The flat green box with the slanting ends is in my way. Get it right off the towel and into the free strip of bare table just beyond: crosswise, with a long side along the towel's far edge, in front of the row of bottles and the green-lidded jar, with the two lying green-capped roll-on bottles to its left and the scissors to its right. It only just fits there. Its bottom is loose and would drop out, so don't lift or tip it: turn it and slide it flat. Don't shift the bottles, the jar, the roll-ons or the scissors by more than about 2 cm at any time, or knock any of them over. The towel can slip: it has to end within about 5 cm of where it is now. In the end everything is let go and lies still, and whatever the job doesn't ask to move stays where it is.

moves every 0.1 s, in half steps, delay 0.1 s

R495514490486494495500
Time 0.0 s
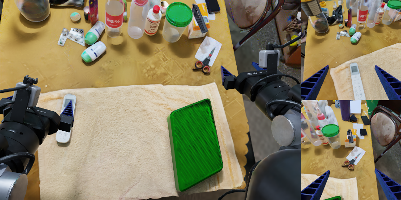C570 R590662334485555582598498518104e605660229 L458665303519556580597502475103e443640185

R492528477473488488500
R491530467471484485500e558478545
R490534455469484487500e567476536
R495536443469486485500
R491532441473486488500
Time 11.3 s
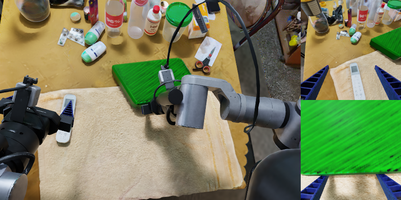C570 R540707313493594532598500521104e605628278 L458665303519556580597502475103e443640185

R495502510504504500500
R497502512504506500500
R495502512504506500500
R497500508
hold
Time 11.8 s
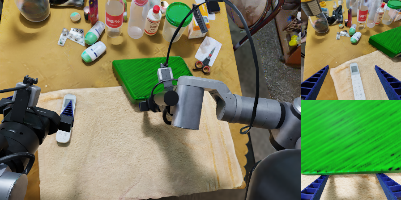C570 R538707316494593536599500517104e603628278 L458665303519556580597502475103e443640185

hold
hold
hold
R492502523510508501500
R482500549518514502500
R479500552516514501500
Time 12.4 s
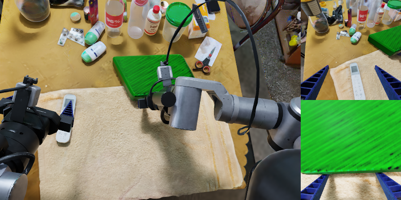C570 R537707319495591541599500513104e601629278 L458665303519556580597502475103e443640185

R486500547514512501500
R493500536512508501500
R496502528508502501500
R496502526506500501500
R498500522
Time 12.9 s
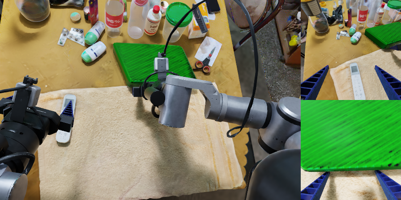C570 R534707330497586551600500505104e595629278 L458665303519556580597502475103e443640185

R498500518504500500500
R499500510
R499500508
R499500510
R499500512
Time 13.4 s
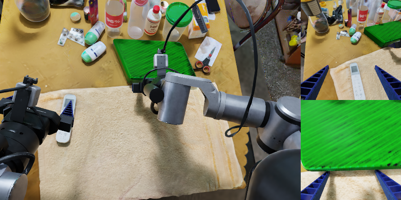C570 R533707333497585553600500505104e594629279 L458665303519556580597502475103e443640185

R499500514
R499500510
R500498504
hold
hold
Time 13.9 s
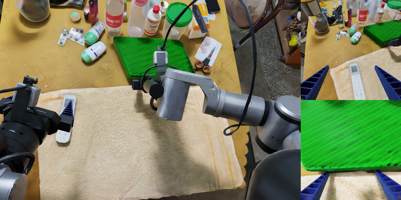C570 R533707335497585553600500505104e594628279 L458665303519556580597502475103e443640185

hold
R505480468
R511458437
R516442429
R519434439
R524424454
R526420460
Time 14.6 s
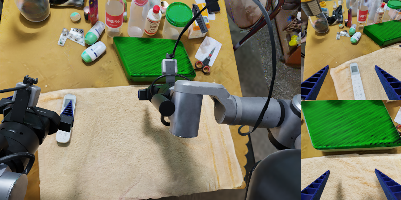C570 R538694322498585553600500505104e602626280 L458665303519556580597502475103e443640185

R514450481
R501486494
hold
hold
hold
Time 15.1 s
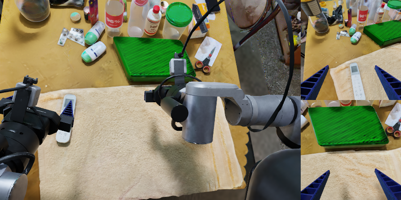C570 R540685319497585553600500506104e606623281 L458665303519556580597502475103e443640185

hold
hold
hold
hold
hold
